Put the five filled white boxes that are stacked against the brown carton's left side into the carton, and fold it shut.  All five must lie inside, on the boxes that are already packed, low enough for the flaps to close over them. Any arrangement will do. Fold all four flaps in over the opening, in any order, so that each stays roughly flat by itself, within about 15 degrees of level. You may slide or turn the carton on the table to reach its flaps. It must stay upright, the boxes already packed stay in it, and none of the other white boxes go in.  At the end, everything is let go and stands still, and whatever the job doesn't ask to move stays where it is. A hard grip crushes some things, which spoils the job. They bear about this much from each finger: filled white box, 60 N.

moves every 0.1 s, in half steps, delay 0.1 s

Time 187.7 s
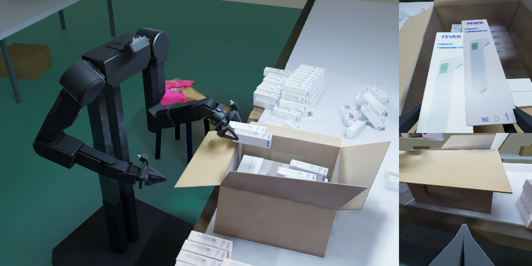C534 R466776571598514489488501401000e345744583 L544745602578555469462501407081e459759664

L535506415500502504490
L532512412500502507490
L537510411499504506490e565482446
L539512415500502504490e571478456
L542516415505506504490
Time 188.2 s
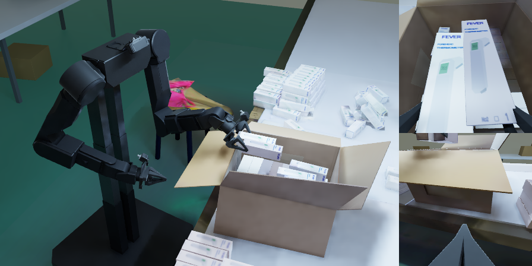C534 R466776571598514489488501401000e345744583 L552747585575558469462499407081e470756652

L548518426505502504490
L547520428501500506490
L543522422501502509490e561468450
L539522419501502509490e565464453
L547518424505504504490
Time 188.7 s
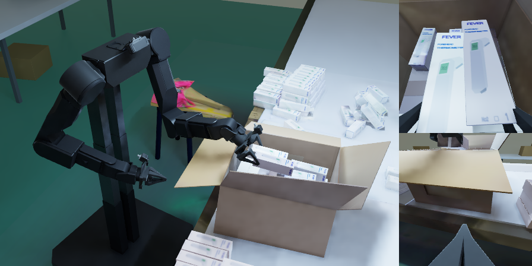C534 R466776571598514489488501401000e345744583 L561753572573561470463499407081e481752643

L551522433504502507490
L548524433504502507490
L543528429504502510490
L540530428502502511490e557444444
L541530433502500511490e559438447
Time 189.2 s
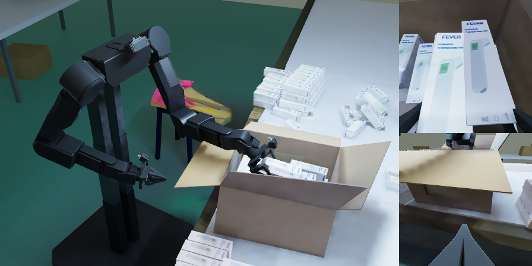C534 R466776571598514489488501401000e345744583 L573760560571565471462500407081e493743633

L540542451509502506490
L536558466507502512490
L526568474507500515490
L510566478507500515490
L500560477505502516490
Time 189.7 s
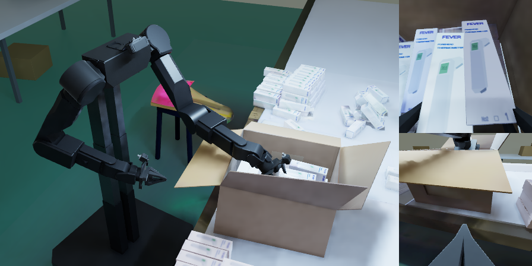C534 R466776571598514489488501401000e345744583 L582773554566570475463502407081e503733626

L491550477503502512490
L484550482504502514490
L475546487506502513490e510478482
L473536491506502513490e506486487
L477526493507504507520
